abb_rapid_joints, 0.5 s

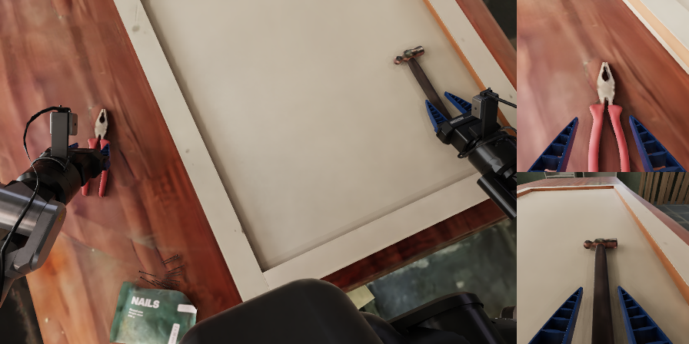R joints 16 -48 -20 -74 47 -31 1, 377 -568 34, 92 3 -38, 2 -100 -1, 46. L joints -52 53 -50 -84 -125 -42 -109, 565 185 38, 61 -27 -75, -41 -91 0, 64. Camera 157 -40 912, 24 -10 -96, -38 -92 0
T_ROB_R: MoveAbsJ [16.2,-48.4,-20.0,-74.1,47.1,-31.1,1.4], vmax, fine, tool0;
T_ROB_R: g_MoveTo 45.6;
T_ROB_L: MoveAbsJ [-51.6,52.8,-49.9,-84.1,-125.1,-42.2,-109.0], vmax, fine, tool0;
T_ROB_L: g_MoveTo 63.7;

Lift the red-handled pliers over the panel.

T_ROB_R: MoveAbsJ [26.3,-61.2,-11.8,-94.3,45.8,-10.6,24.7], vmax, fine, tool0;
T_ROB_R: g_MoveTo 45.7;
T_ROB_L: MoveAbsJ [-51.7,48.9,-51.2,-78.1,-125.1,-39.2,-106.1], vmax, fine, tool0;
T_ROB_L: g_MoveTo 20.2;
